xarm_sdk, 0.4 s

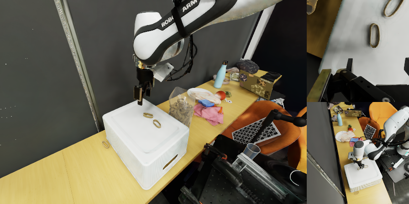R 665 24 249, 5 3 -100, -32 95 1, 82. Camera 302 377 586, 54 -62 -57, -75 -66 2
arm.set_servo_cartesian([665.4, 24.1, 248.6, 179.3, 3.2, -161.7])
arm.set_gripper_position(790)

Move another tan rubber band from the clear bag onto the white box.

arm.set_servo_cartesian([654.7, 25.9, 258.5, 177.9, 2.0, -162.1])
arm.set_gripper_position(850)
